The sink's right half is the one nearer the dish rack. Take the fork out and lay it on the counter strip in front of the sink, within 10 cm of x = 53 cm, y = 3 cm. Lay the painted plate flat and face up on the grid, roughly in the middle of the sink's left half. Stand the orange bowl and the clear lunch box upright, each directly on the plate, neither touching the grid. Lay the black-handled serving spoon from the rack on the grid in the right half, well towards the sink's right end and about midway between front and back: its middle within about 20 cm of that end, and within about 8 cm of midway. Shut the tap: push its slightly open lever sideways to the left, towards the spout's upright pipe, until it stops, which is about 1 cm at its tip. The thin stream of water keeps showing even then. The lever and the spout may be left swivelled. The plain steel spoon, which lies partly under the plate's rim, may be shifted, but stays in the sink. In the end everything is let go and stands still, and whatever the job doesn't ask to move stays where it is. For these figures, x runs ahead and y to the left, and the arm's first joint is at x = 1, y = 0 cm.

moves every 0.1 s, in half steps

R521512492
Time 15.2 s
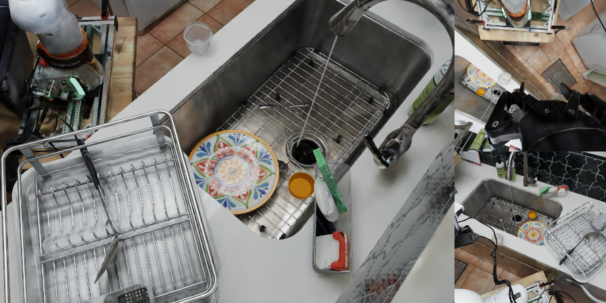C562 R457632467503600507491493599088e341583434

R543522483
R586544466498500501494
R623564449496500501494
R648576435495498504492
R659584432495498506500
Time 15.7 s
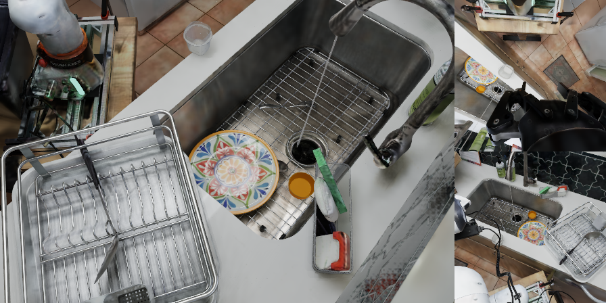C562 R473641462504600507493493599080e351578435

R663582431495498506494
R665574432495498504500
R666570434493496504494
R668568433493496504500
R669568435493496504493
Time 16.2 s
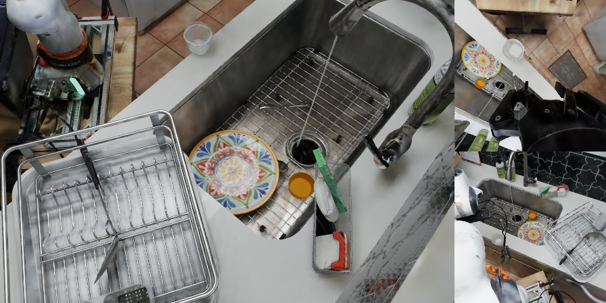C562 R500656451503600506493495600071e379571438

R672570432495496504500
R670574433494496502493
R669580431494496502500
R657594430492496502492
R647606431493496504495
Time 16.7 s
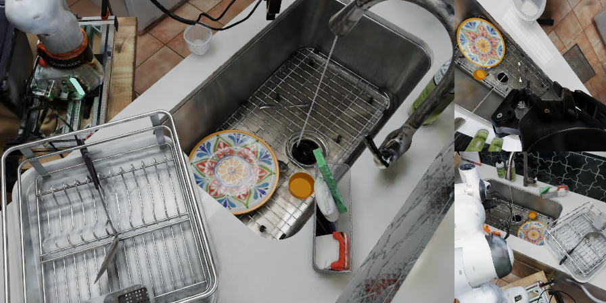C562 R526672440502600504494496600061e408574439

R626624431495496504490
R612638433494496502494
R595648434494496502489
R582652438496496501494
R572656439496496501493
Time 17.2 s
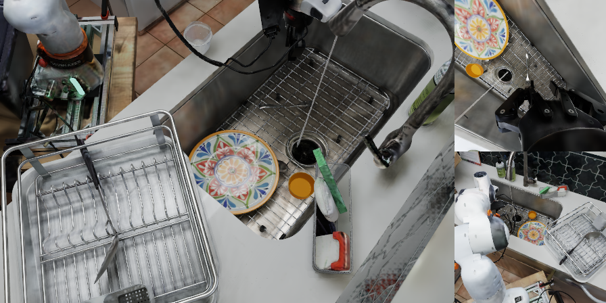C562 R542700429500600501493499600046e432586438

R566656441
R557644446
R552632451
R544596464
R536566475
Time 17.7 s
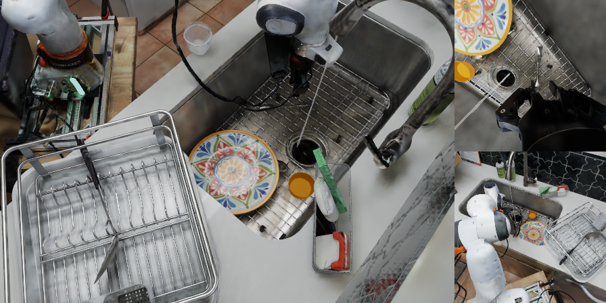C562 R548726420499600499493501600044e446599436

R530530487
R524506495
R518494499
R515490500
R510494499
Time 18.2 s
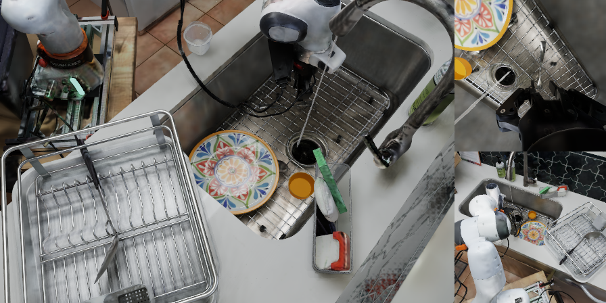C562 R551728419500600499492501600044e449602435

R504498499
hold
R496504501
R497504503
R497502503
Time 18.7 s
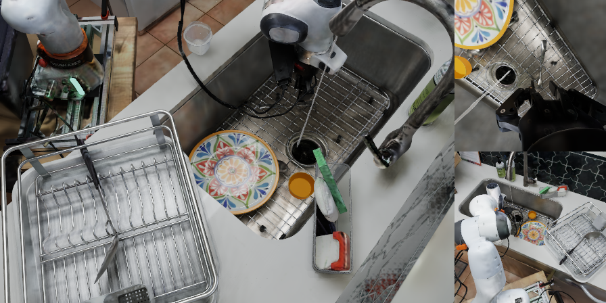C562 R552728419500600500492500600044e449603435

hold
hold
hold
hold
hold
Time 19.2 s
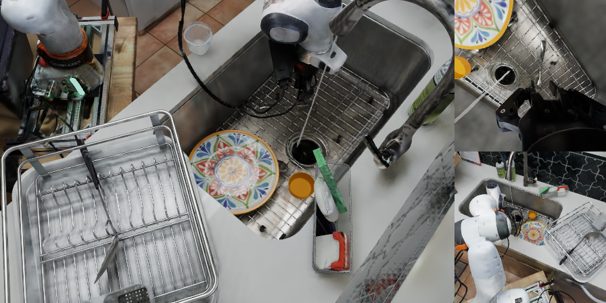C562 R552728419500600500492500600044e450603435

hold
R504524505500502500494
R507548510500504500494
R512572513500504500491
R517588514499506498500
R519586509499506496500
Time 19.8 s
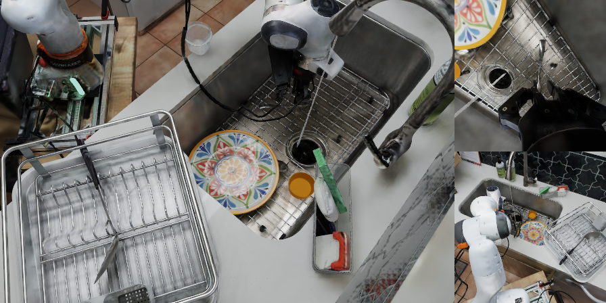C562 R551737421498600501492499600033e452607435

R520576504498506494500
R519556501498506494500
R516538499498506494500
R516518499498506494500
R515508500498506494500
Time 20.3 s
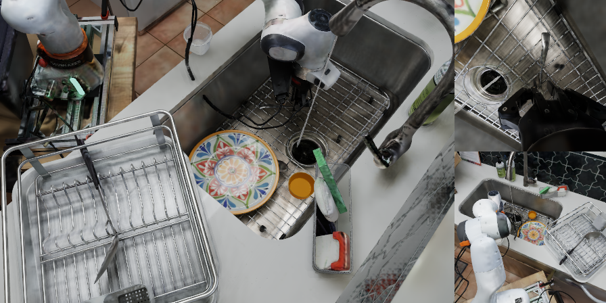C562 R552746421498600501492499600033e456613435

R513502500498504494467
R510502499497504497467
R508504500497504497470
R508504500497504497480
R508504500497504497490
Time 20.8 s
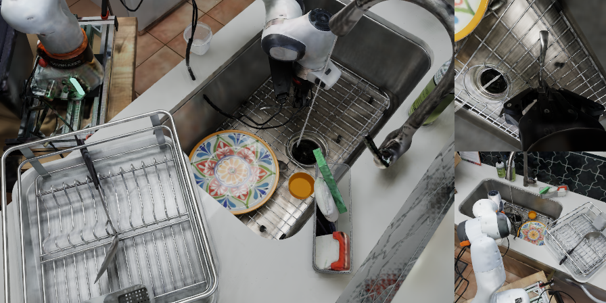C562 R553746421499600501493499600008e456613435

R506504500497504497492
R504504499498502499492
R502504499498500499492
R502504499
R502504499
R502504499
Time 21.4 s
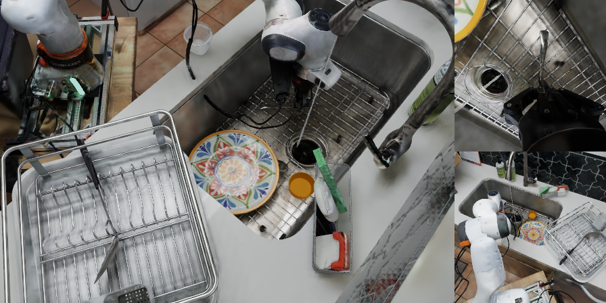C562 R553746421500600501495499600008e456613435

R500504500
R500504500
R498504501
R498504501
R498504501
R495478504
R493452504
R486398510
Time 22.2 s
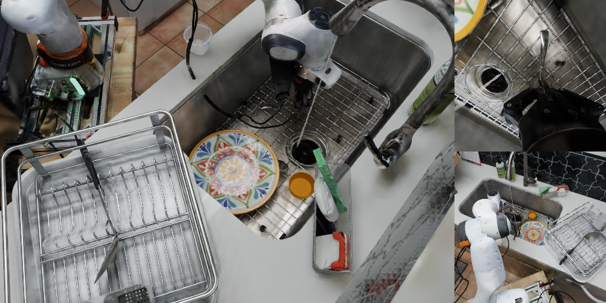C562 R554746421500600500494500600008e455612435

R478344517
R468298532501482502492
R451272546501462502492
R427274557502444506492
R412288562502434508492
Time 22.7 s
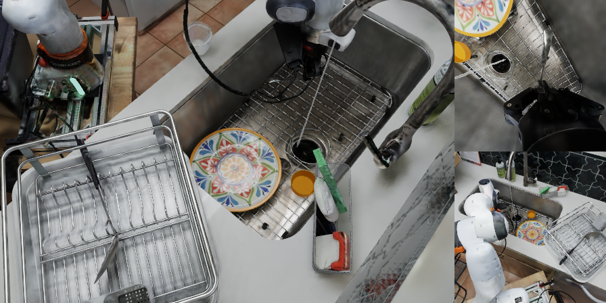C562 R556716429504600499478502598008e446599438

R400308563501428510492
R394320565500424508492
R372348576500422508492
R352370586500422508492
R331408592498432507492
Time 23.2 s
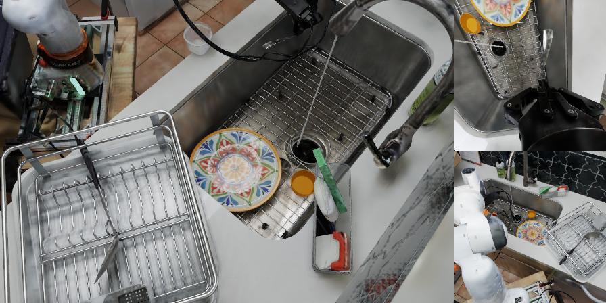C562 R544688446503600501439501579008e428584440

R318436596498442507492
R329470578498462507492
R347494560497476505492
R386514530499486502492
R415526511499492502492
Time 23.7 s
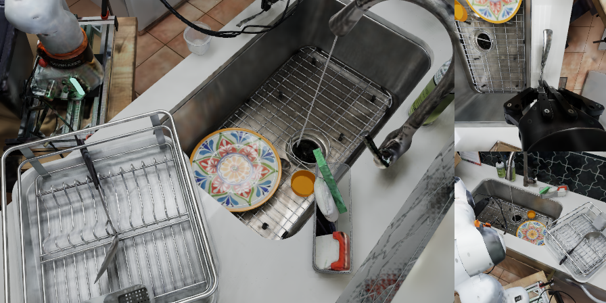C562 R523686462501600500425500566008e413576443

R443528496
R457526490
R464514490
R466508489
R468502491
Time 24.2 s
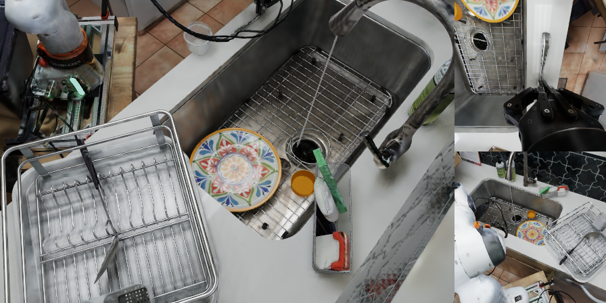C562 R521690462501600501425501566008e412575443

R468502491
R468502491499498502523
R472502492499498502523
R479502492501498502522
R494494495500498500513
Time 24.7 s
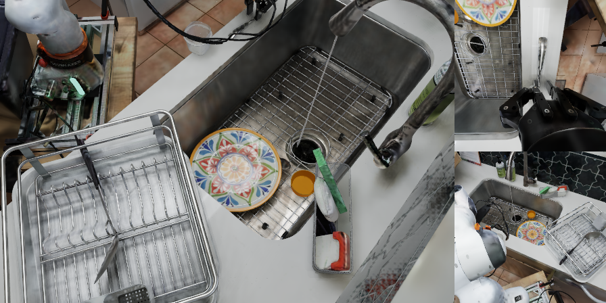C562 R516692462499600500425499566029e410575443

R503486497
R508484498
R506486498
R504492499
hold
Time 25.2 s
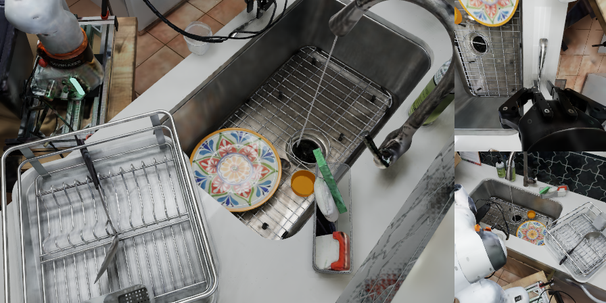C562 R517690461501600500424501565031e409574443

hold
R501504502
R501504502
R501504502
R500504500
R500504500
R500504500
R501504502
R501504502
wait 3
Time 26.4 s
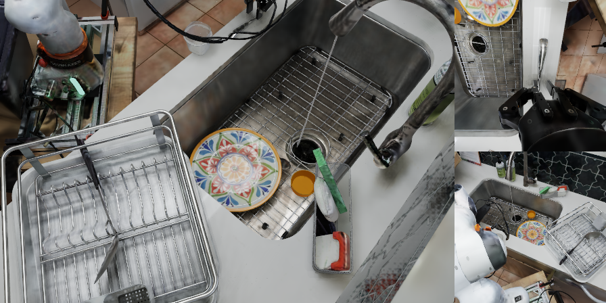C562 R517691461500600500424500565031e409574443

hold
R502498501
R502468501
R502440501
R483412492502520499513
R463394482502540499513
R435396471501564498526
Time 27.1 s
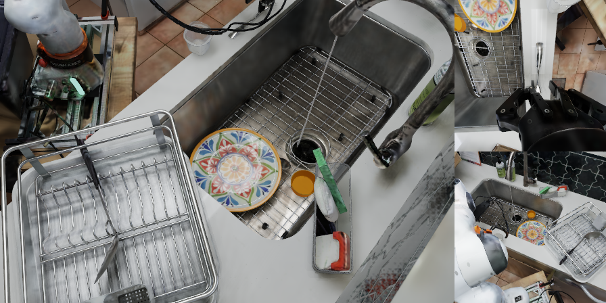C562 R516681460499600500430499572044e404573443

R418406464501582498517
R405424460501590498533
R397440456501594498524
R395454450501596498526
R398464445501598496517
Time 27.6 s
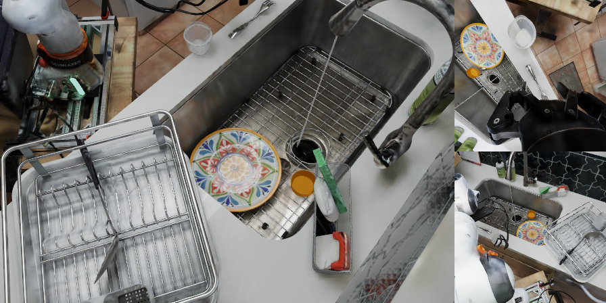C562 R503668451498600500476500597084e387571442

R400476438501598496508
R401486435501598496500
R404498430501598496500
R405506426501598496500
R412512430501592496500
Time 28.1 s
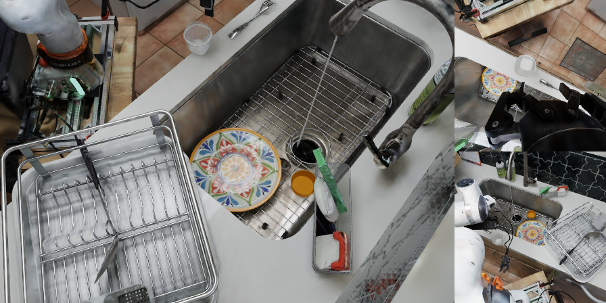C562 R489666437498600499532502595088e372571444

R418514435503586495500
R436510454503568495500
R449508469503552495500
R467504487503532495500
R479502498503520495500
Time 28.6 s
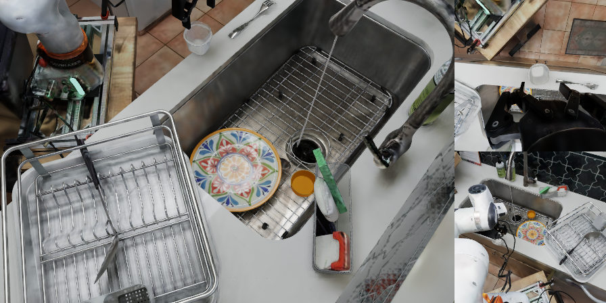C562 R480667428499600499561502579088e365573447

R484500503503514497500
R489500505503512497500
R489502505503510497500
R489502505503508497500
R490500503503506497500
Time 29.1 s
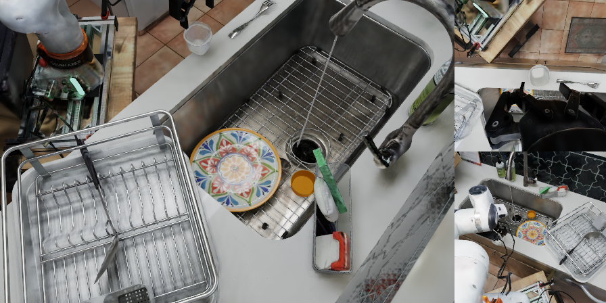C562 R479667428499600500564501577088e363573447

R494500502
R496498501
hold
R503500503
R505502503
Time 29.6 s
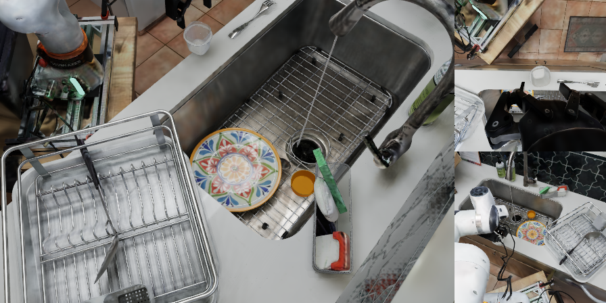C562 R477667428500600500565500576088e361574447

R505502503
R505502503
R506502500
R504502501
R504502499
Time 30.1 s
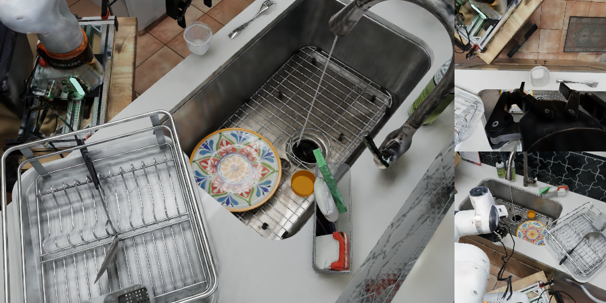C562 R478667428500600500565499576088e361574447

R504502499
R504502499
R502520501
R502538501
R501554504
R501562504
R501562502
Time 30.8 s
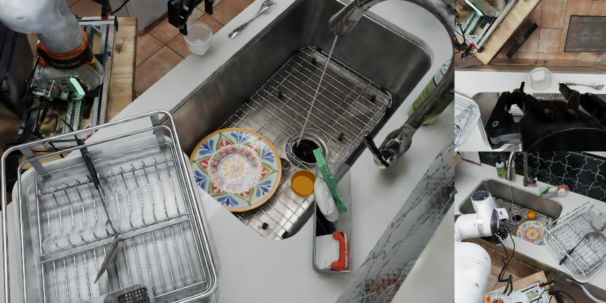C562 R478674429501600501565499576088e364573446

R501556502
R501546502
R501536502
R501522504
R501510504
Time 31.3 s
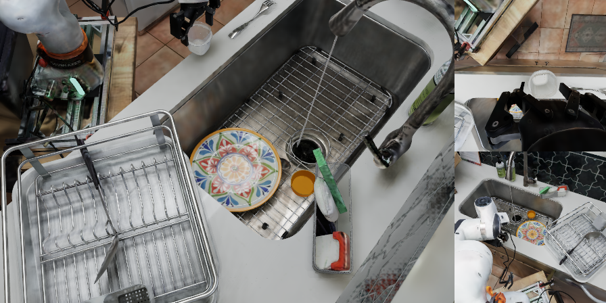C562 R478682428500600501565499576088e367572446

R501504504
hold
R501500502498500501460
R499500502498500501460
R499500502498500501460
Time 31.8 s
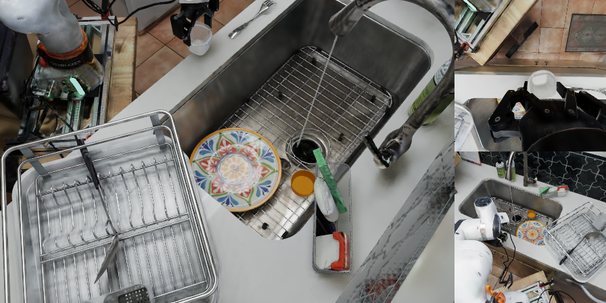C562 R479682429501600501565499576072e367572445

R499502502498500501460
R496504501498500501460
R496504499498500501460
R496504499499500502460
R495504497
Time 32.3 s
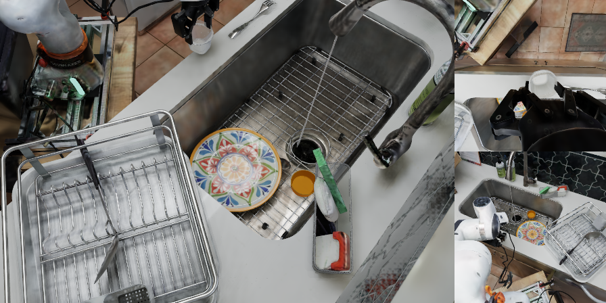C562 R479682429501600500565499576069e367572446

R495504497
R494504495
R494504495
R494504495
R494504495
R494504495
R494504495
R499480490
R503454482
R519450432501522502490
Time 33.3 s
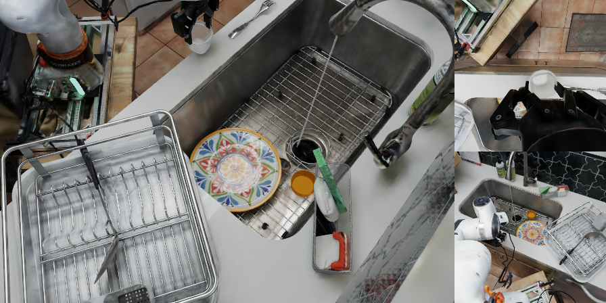C562 R479681429500600500566500575069e368572446

R539448384500544500490
R553458340500560500490
R563472319501568502490
R567484311499570504490
R573492309500572506490
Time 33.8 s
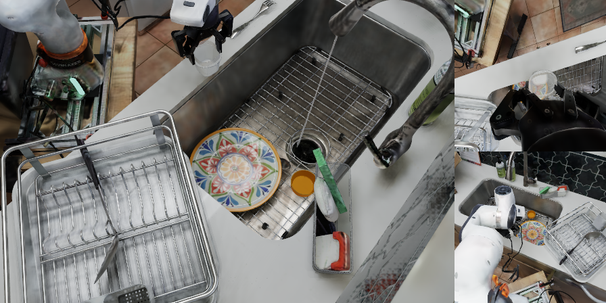C562 R485676403502600501589498545069e378571444

R576496308500572506490
R578498308499572504490
R571522316497576505490
R563546327497580505490
R544594362497582505490
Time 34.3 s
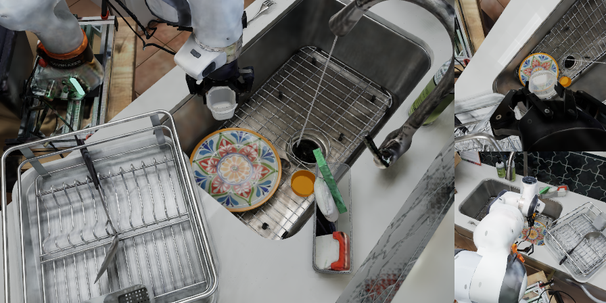C562 R494681373502600502600498497069e398572432

R531630393497580505490
R516658422497576505490
R510668441497574503490
R502666451496556501490
R496660457496536501490
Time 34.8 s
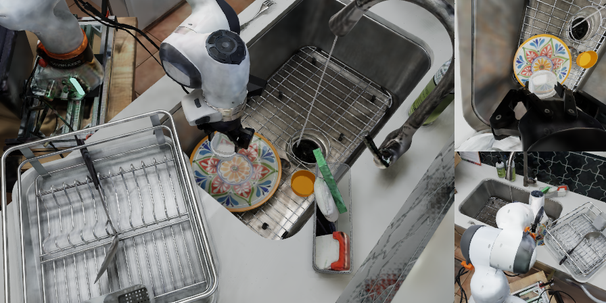C562 R495711363499600501589501455069e416579420

R496632466498520499490
R499604469498510499490
R502570472498506499490
R505548475
R509530474
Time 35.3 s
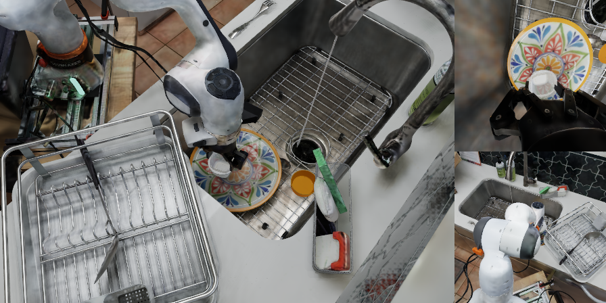C562 R493731362499600501586502449069e426586414

R512522476
R512510476
R512502476
R510502476
R510502476
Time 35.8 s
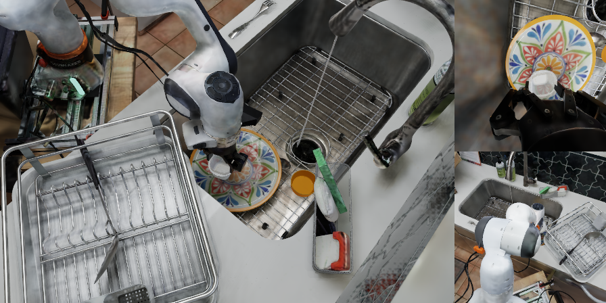C562 R493733361499600501586501449069e427588413

R510502478498500499520
R508502479498500499520
R506502486498498499520
R504502493500498500512
R504498499
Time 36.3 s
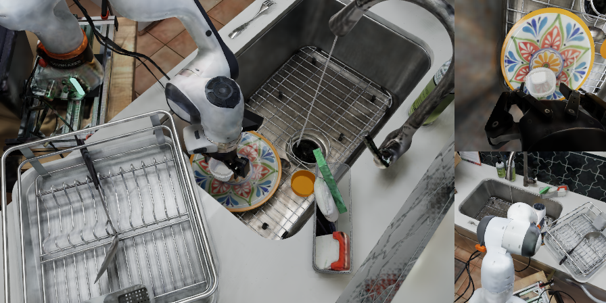C562 R494734358500600500585500448088e429589412

R503494503
R501492504
R497494505
R495494504
R495494504
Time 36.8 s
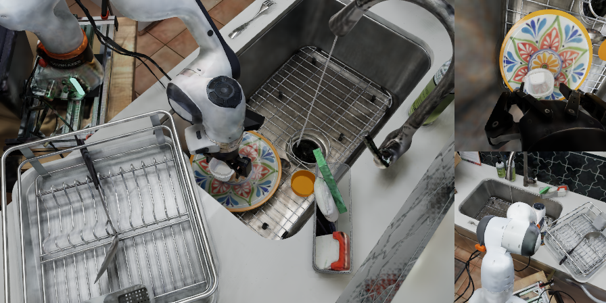C562 R495734358500600499586500449088e429589412

R495494504
R495494504
R495494504
R497494503
R497494503
